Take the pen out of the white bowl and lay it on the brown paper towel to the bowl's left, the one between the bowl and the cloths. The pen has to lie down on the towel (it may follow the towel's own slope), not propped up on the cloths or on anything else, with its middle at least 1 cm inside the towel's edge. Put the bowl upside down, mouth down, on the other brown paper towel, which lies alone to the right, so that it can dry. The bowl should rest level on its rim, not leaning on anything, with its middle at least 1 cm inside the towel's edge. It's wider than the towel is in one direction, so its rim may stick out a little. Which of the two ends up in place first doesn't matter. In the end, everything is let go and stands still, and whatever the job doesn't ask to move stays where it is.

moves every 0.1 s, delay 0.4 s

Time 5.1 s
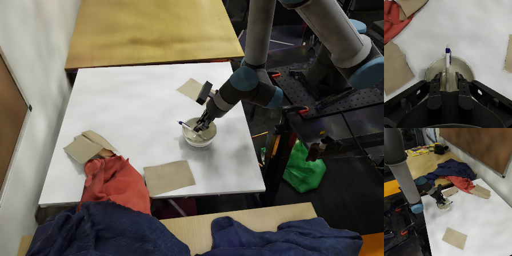C546 R505710451453587515530500595031

R492510503
R493508503
R495506502
R496504502
R497502502500500501470
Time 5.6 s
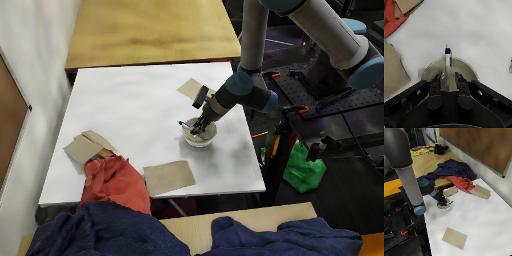C546 R502716452453587515530499595030

R497501502500500501470
R497500502500500501470
R497500501
R498500501500500500485
R499500501500500500490
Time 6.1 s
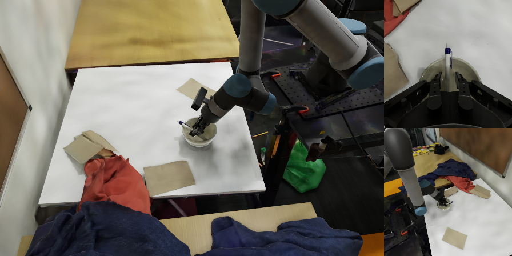C546 R501717452453587515530499595030

R500500500500500500490
R501500500500500500490
hold
hold
hold
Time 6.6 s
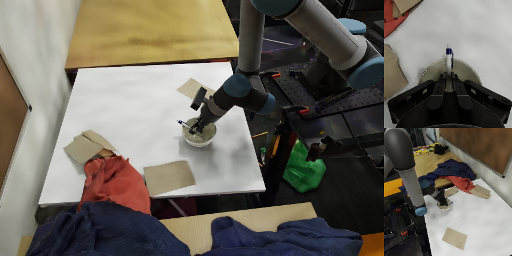C546 R500717452452587515530500595010

hold
R501494499499500498490
R500488499499500497490
R500482499498500496490
R499479499498500496490
R499478498497500490490
R499477497495500484490
R499477496493500479490
R498476495492500476490
R498475495491500474490
R498475494491500473490
